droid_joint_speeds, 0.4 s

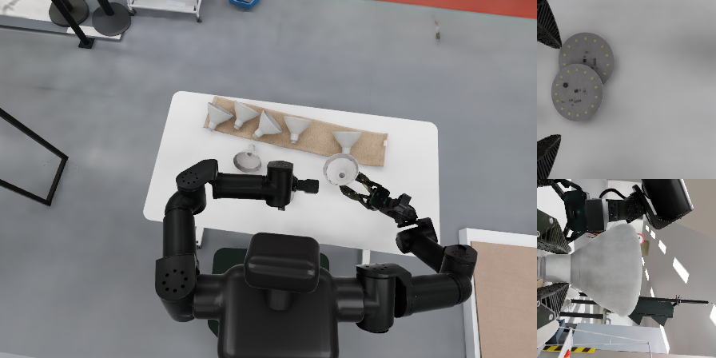R joints -24 -69 75 -81 -72 -63 44, 398 -237 213, 48 87 14, 87 -49 7, 33. L joints -72 12 -92 -102 31 82 -28, 387 -37 44, 11 -9 -99, -99 8 -11, 92. Camera 13 33 1354, 31 -1 -95, 2 -100 1

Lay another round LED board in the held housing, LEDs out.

[0.00, 0.00, 0.00, 0.00, 0.00, 0.00, 0.00, 1.00, 0.21, -0.16, 0.02, 0.39, -0.07, -0.06, 0.10, 0.06]
